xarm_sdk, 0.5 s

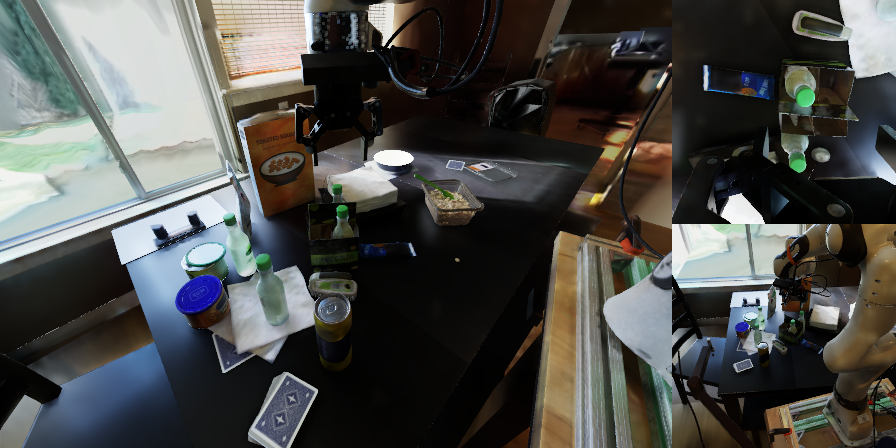R 523 59 272, 0 0 -100, 69 72 0, 84. Camera 255 426 467, 49 -63 -60, -81 -59 -4
arm.set_servo_cartesian([523.5, 59.2, 271.6, -180.0, 0.2, 136.4])
arm.set_gripper_position(848)

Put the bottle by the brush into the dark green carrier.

finish()
